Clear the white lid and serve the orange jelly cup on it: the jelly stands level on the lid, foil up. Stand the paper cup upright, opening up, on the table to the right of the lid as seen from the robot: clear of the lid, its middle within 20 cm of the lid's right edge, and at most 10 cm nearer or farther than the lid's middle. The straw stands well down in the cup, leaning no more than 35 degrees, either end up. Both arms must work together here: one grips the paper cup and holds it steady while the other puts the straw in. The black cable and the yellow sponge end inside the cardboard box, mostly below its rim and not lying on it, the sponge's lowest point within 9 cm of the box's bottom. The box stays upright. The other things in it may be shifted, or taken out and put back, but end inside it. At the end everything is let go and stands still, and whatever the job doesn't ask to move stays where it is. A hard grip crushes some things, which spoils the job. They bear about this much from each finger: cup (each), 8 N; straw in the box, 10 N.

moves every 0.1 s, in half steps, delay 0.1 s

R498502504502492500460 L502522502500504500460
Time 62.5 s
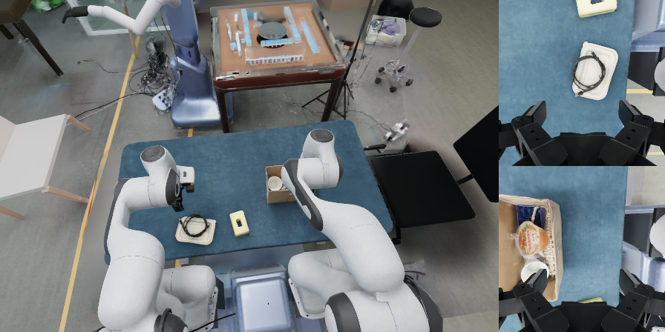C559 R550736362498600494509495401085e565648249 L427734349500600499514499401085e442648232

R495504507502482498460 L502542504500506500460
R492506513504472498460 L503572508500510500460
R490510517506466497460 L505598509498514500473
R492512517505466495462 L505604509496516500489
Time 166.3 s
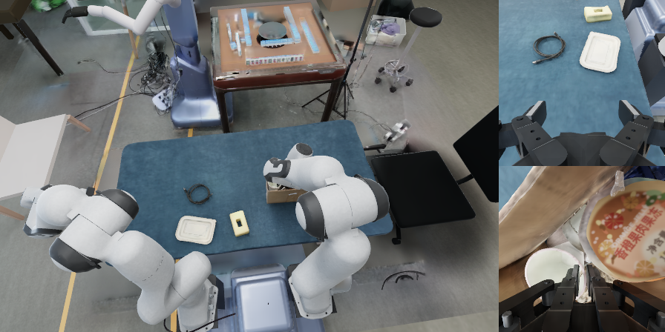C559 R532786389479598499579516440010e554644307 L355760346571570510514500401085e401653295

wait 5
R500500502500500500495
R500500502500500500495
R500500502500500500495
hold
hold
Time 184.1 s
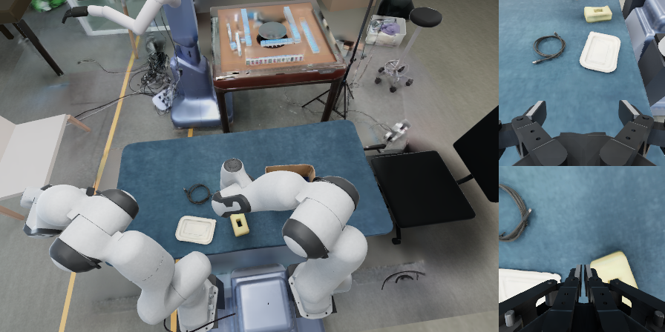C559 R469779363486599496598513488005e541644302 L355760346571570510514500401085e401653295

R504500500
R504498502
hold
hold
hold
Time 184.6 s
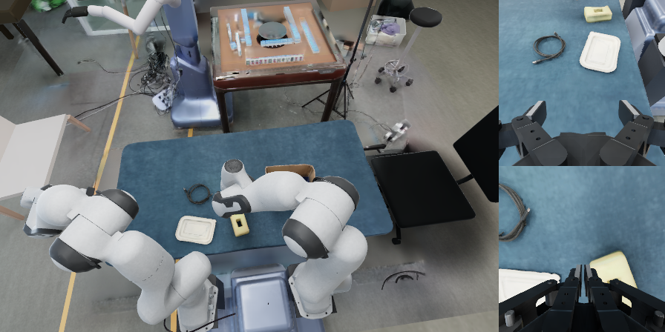C559 R469780363486599496598513487005e541644302 L355760346571570510514500401085e401653295

hold
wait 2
R508486503500500500514
R515474506500500500513
R535446514500500500512
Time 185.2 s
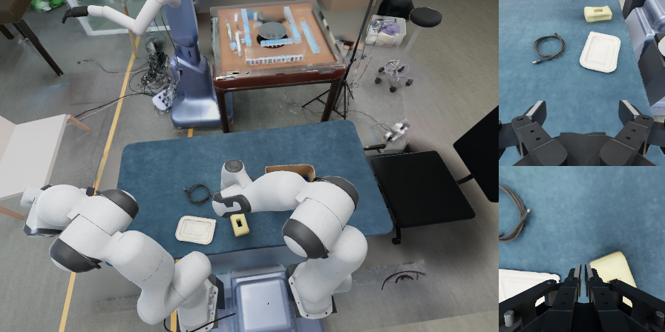C559 R470779364486599496598514487018e543644300 L355760346571570510514500401085e401653295

R554420518
R582398526498504500500
R603382532500508500500
R611400531500516500500
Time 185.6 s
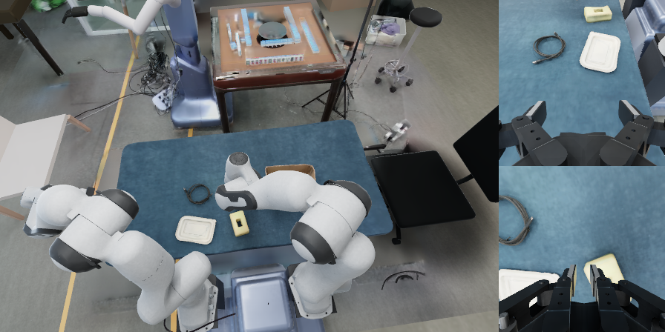C559 R476768368484599496598515485018e549642296 L355760346571570510514500401085e401653295

R614424527502520500500
R610448523502524498500
R585472512500518496500
R583482514500520496500
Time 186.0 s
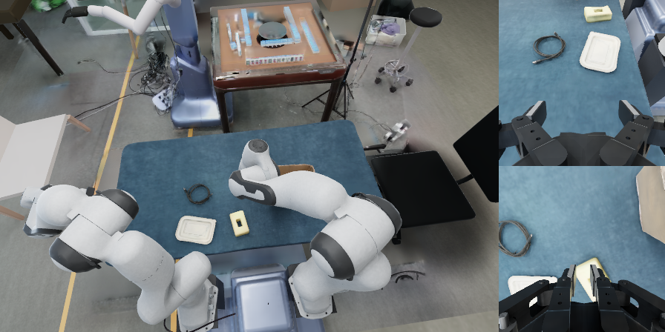C559 R490757374480598499595519474018e559640288 L355760346571570510514500401085e401653295

R586484520500526496500
R596484525500532496500
R605480530500536498500
R609476531502538498500
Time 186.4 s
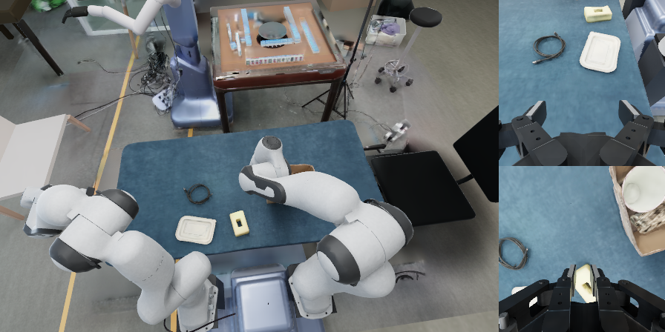C559 R500755378478597501590521462018e563640284 L355760346571570510514500401085e401653295

R607476529502538498500
R606482526502536498500
R606490526502534496500
R602498526500532496500
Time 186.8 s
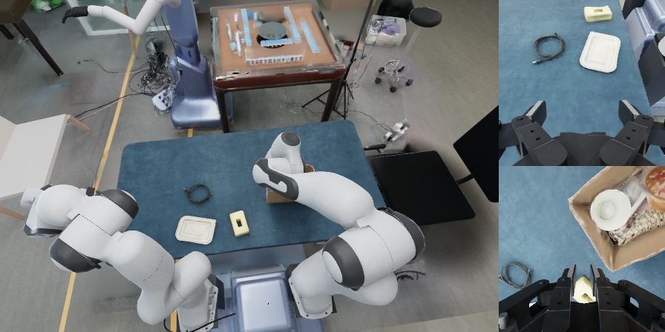C559 R514753384475597506582524447018e566640281 L355760346571570510514500401085e401653295

R595520527501524494500
R592538527501516494500
R574542523503508492500
R562560519501504492500
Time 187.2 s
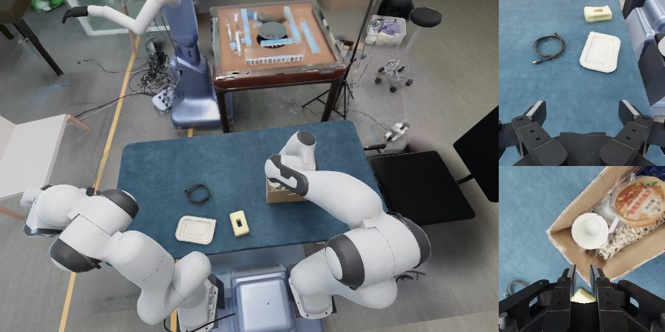C559 R526755388475596509575525439018e567640281 L355760346571570510514500401085e401653295

R552572520501502492500
R538580517499500492500
R527580513499500494500
R513562510
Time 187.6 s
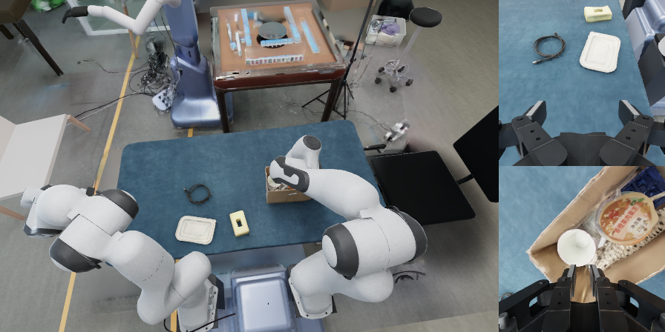C559 R532764389477597510576524439018e565640286 L355760346571570510514500401085e401653295

R507554507
R503544506
R502540504
R504534504
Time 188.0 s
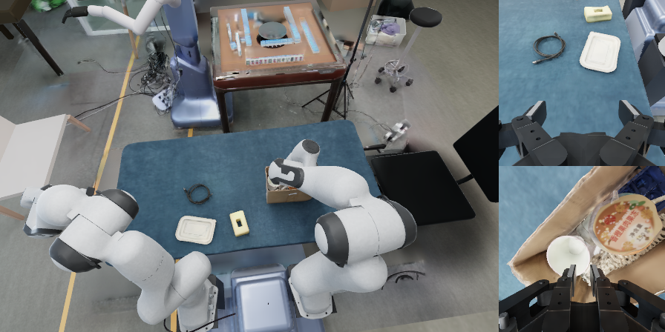C559 R533771390477597509576524439018e562641292 L355760346571570510514500401085e401653295

R504532504
R504530504
R504528504
R504530502
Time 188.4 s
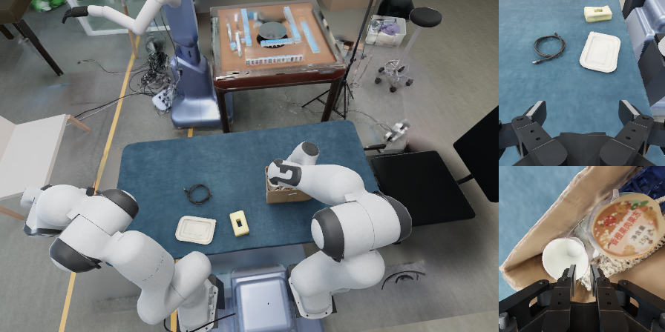C559 R533774390477597509576524439018e561641295 L355760346571570510514500401085e401653295

R504530502
R504526502
R504520502
R504514504
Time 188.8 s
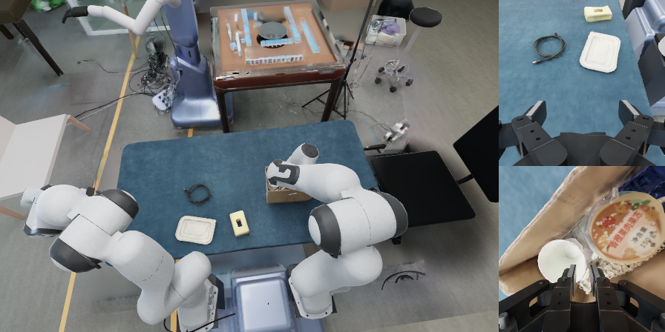C559 R533776390477597509576523439018e560641297 L355760346571570510514500401085e401653295

R502510504
R502508504
R502508504
R502506504
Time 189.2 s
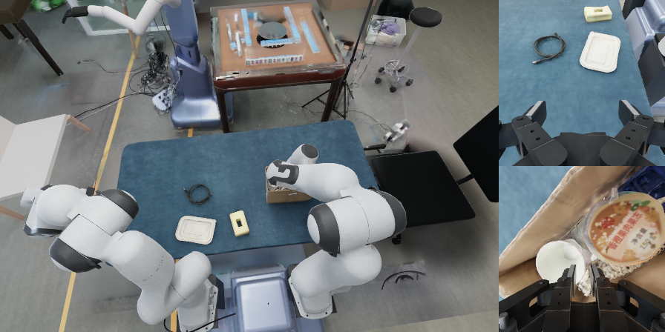C559 R533777390478597509576523439018e559641298 L355760346571570510514500401085e401653295

R500504504
hold
R498500504
R498498504
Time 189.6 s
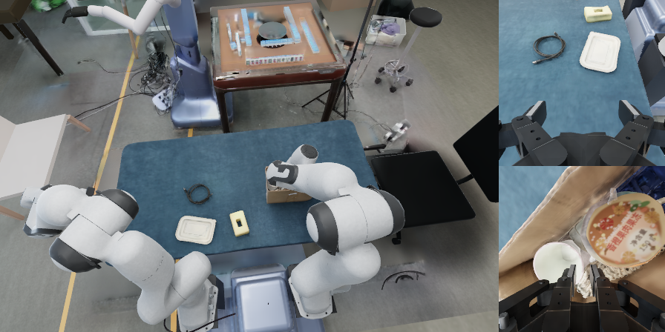C559 R533778390478597509576523439018e559641298 L355760346571570510514500401085e401653295

hold
hold
hold
hold
